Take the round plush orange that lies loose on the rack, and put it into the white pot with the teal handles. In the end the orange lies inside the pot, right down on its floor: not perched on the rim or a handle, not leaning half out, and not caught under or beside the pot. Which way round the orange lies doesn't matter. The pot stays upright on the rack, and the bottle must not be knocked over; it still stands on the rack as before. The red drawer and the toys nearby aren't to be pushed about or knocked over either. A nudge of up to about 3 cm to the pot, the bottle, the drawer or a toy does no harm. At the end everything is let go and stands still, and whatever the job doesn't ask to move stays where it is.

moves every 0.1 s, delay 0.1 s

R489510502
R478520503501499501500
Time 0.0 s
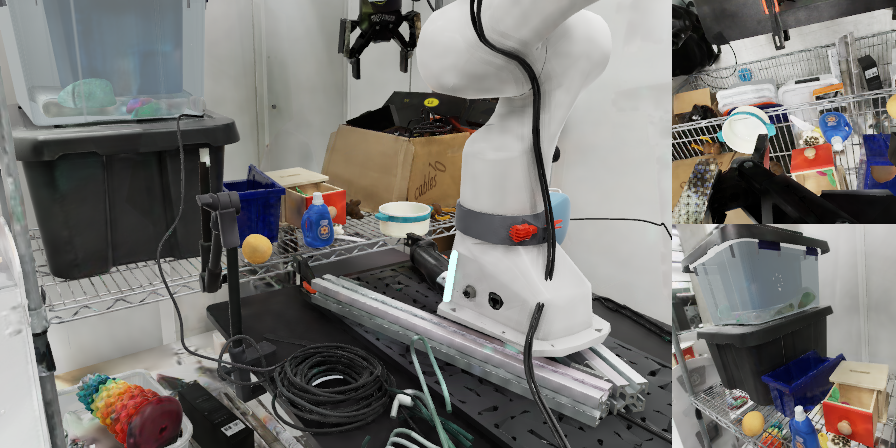C518 R520523525505598521406511469087e566433405

R477521504
R471527505501499502500
R467530506501499503500
R463533508501498503500
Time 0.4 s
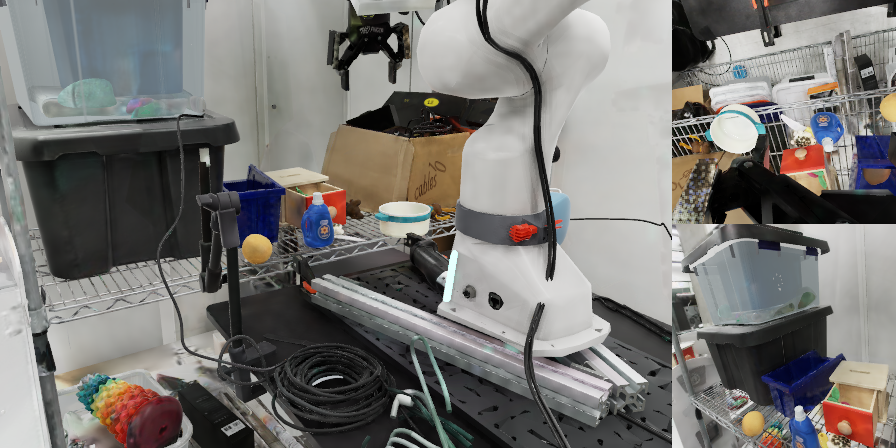C518 R514529526504597523406511467087e564432409

R470526506501499503500
R469527506501499503500
R467528507501499504500
R463531507501498505500
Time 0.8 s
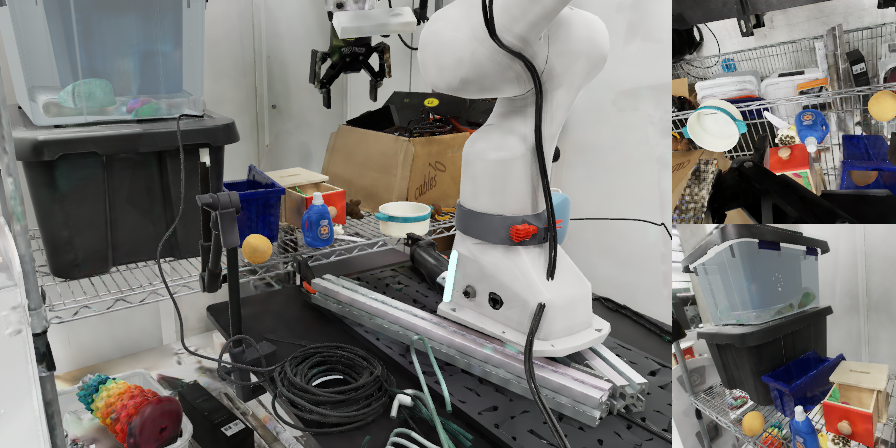C518 R506537527501597524407510465087e561429417

R470526505501499504500
R469528506501499504500
R467529507501498504500
R463533508502497504500
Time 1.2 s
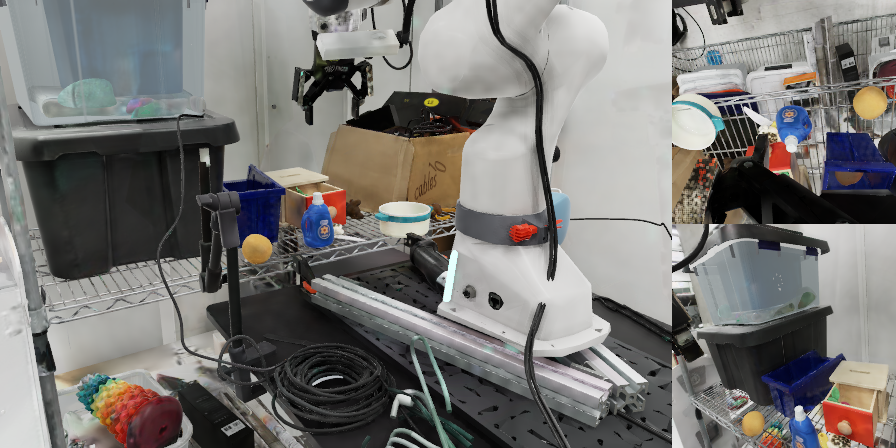C518 R496546528497597526408507462087e555427426

R471527507501498503500
R470529508501498503500
R469529511502498503500
R464532514503497504500
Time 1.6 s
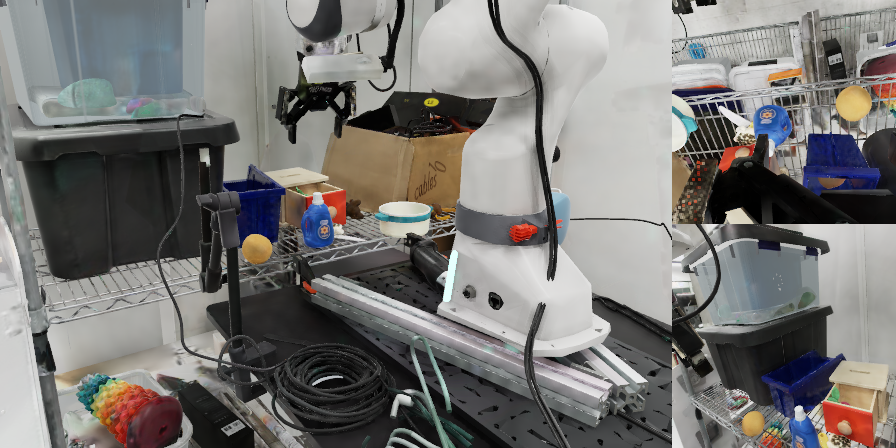C518 R488554528493596527409505459087e550426436

R471526513502498503500
R471529514501498503500
R469530516501498503500
R465534517502498504500
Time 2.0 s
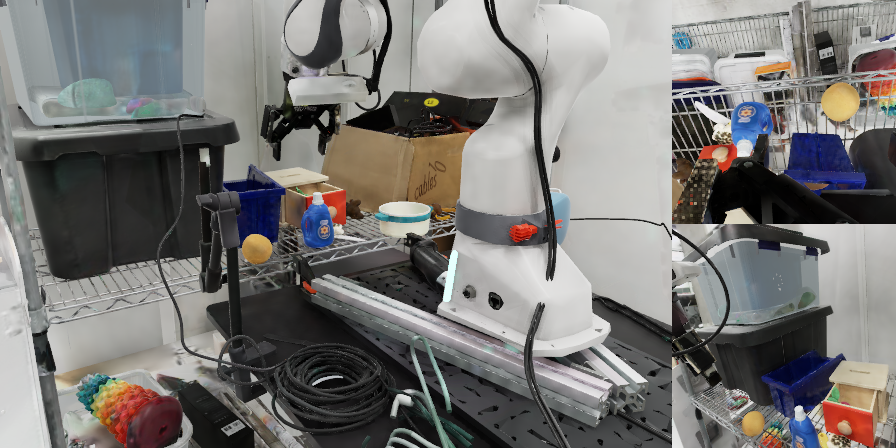C518 R482561530490595528410504457087e545427445

R471528514501499504500
R470532514500499504500
R469534516500499504500
R467537518501498504500
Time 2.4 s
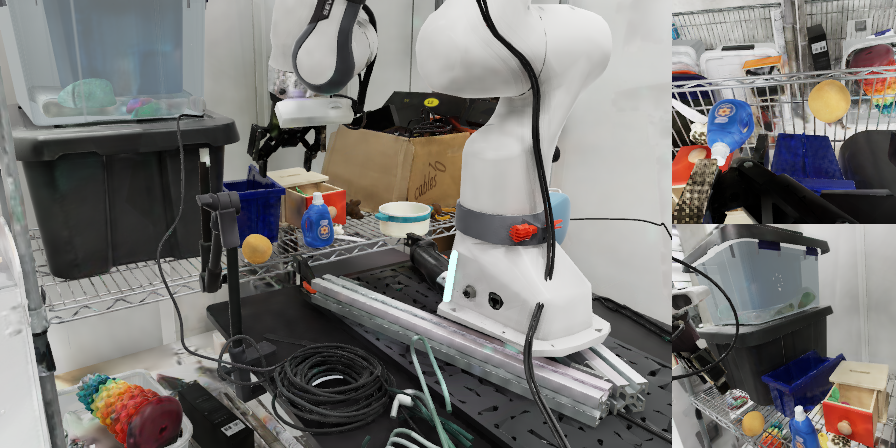C518 R474570531488595529411503455087e540430458

R473531516501499503500
R475534516
R476533516
R477531516
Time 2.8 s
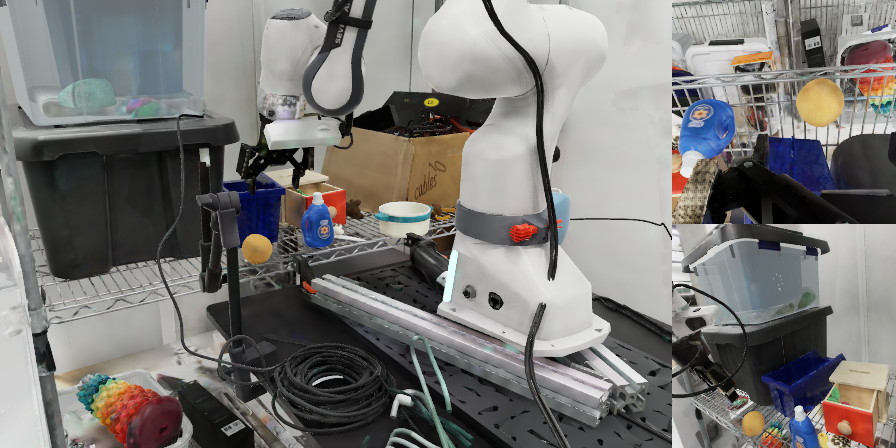C518 R468579534486594530411502454087e534435469

R479528515
R483521513
R486518513
R488514512
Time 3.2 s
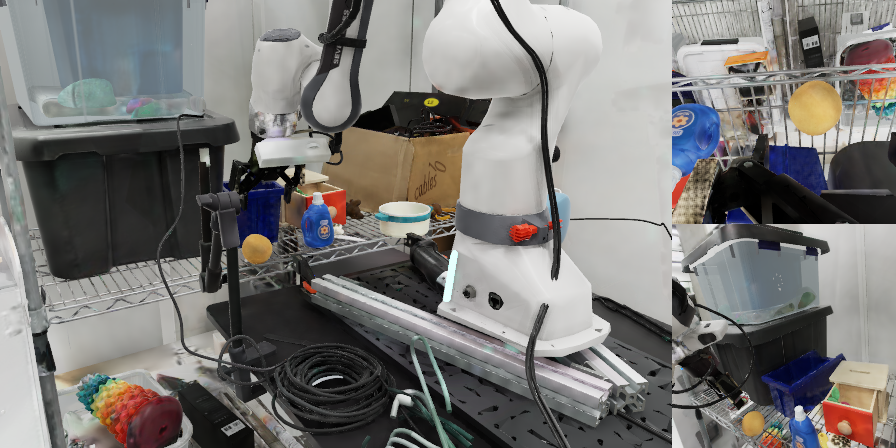C518 R464587536486595530411502454087e528440475

R490512511
R491511510
R492511509
R492510509
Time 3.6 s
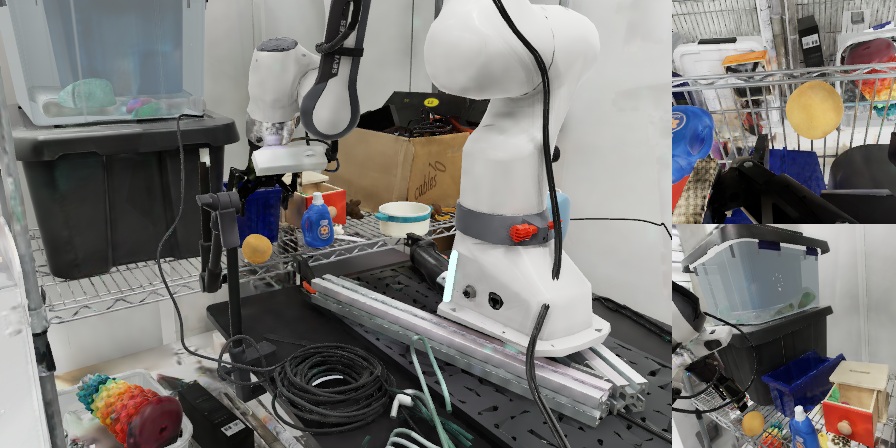C518 R463591537486595530411502454087e525443478

R492510509
R492508508
R493505508
R494503507
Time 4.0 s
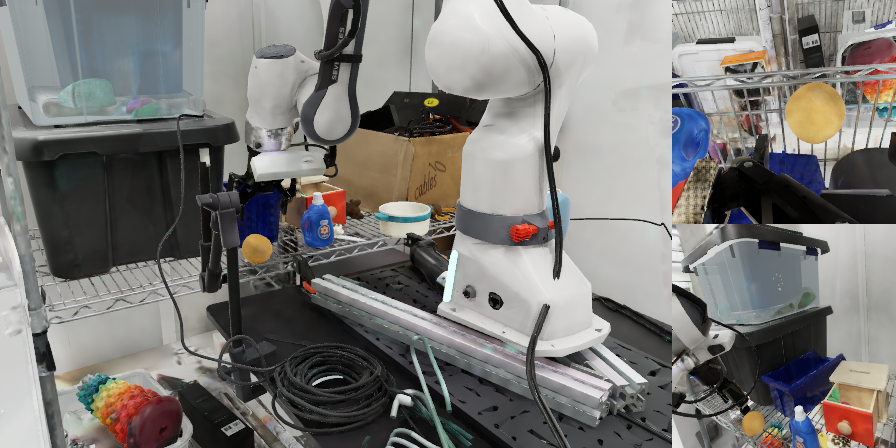C518 R462593538486595530411502454087e523445479

R495501506
R495500506
R495500505
R496500504
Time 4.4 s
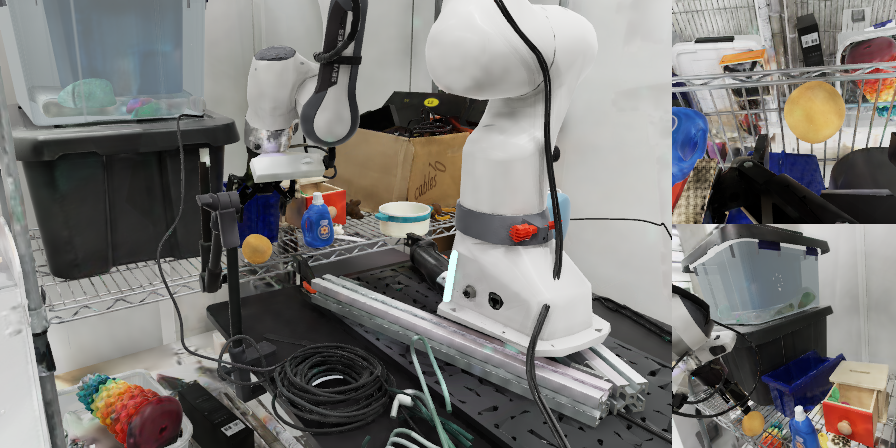C518 R462594539486594530411501454087e522446480

R497501503
R498501501
hold
hold
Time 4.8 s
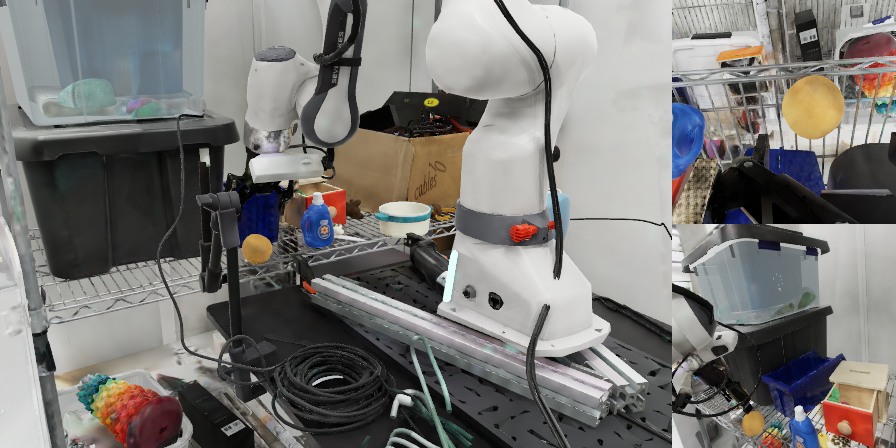C518 R461594540485594530411501454087e521446481

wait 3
R498513504499500500500
R496525508498500499500
R496525508
R494531509497500499500
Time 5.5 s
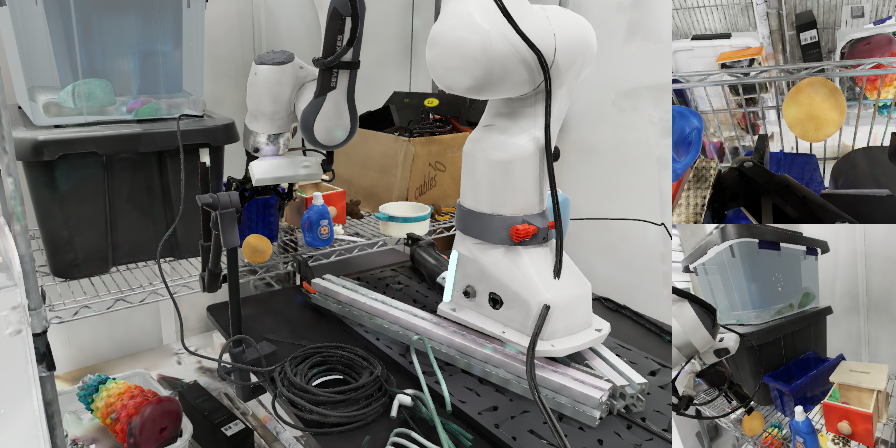C518 R460598541486594530411501454087e520449483

R493530509496500499500
R493529510496500499500
R493525509496499499500
R495518507497499499500
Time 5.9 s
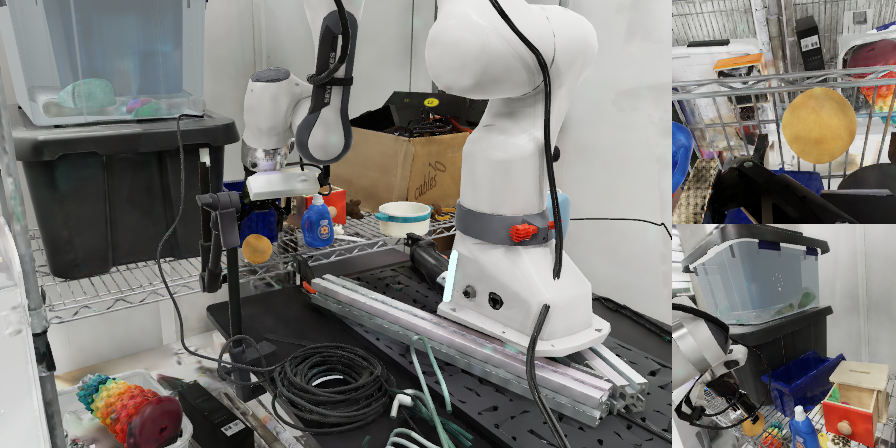C518 R459605543487595527411501454087e517454487

R496515506
R497512504
R497511503
R497511503
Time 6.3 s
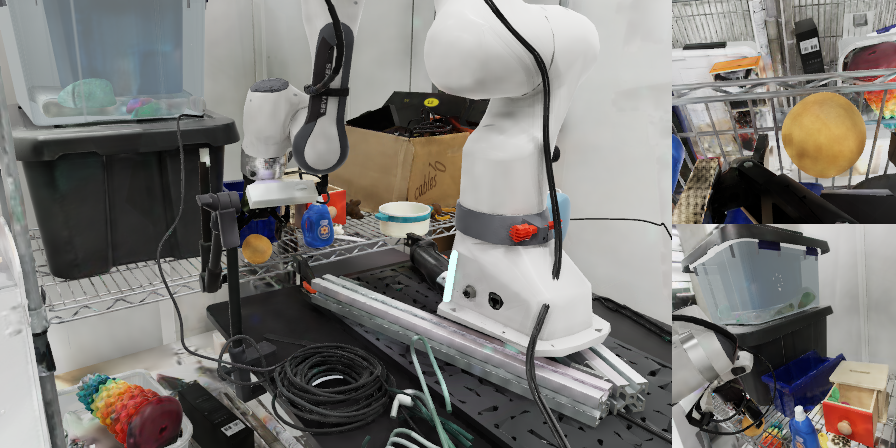C518 R459609544487596526411500454087e516458490

R497511503
R497511503
R497509503
R497506503
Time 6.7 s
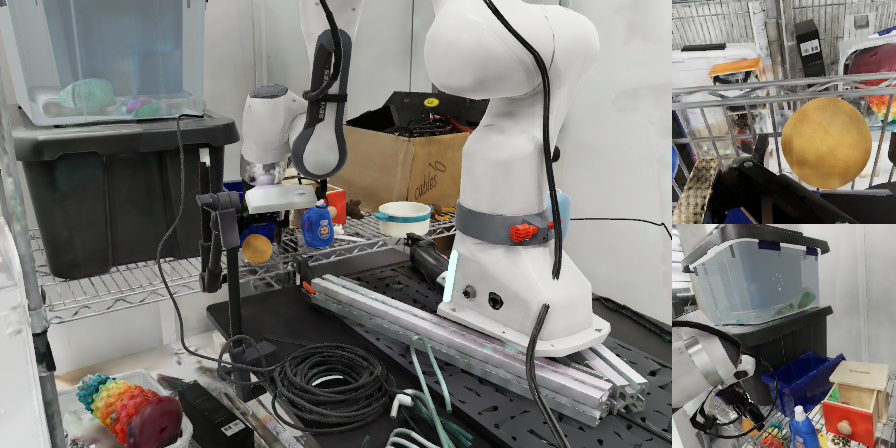C518 R458612545487596525411500454087e515460492

R497504502
R498502502
R499501501
hold
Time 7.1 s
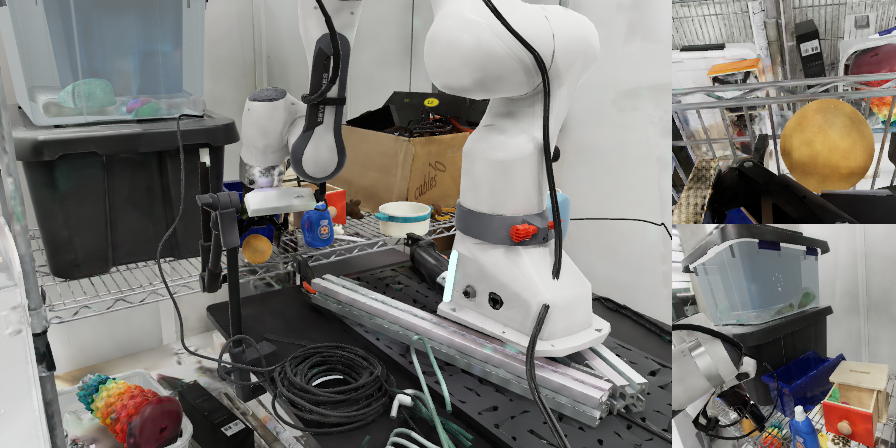C518 R458613545487596525411500454087e515462492

hold
R499500501499500500460
R499500500499499500460
R499499500499499500460
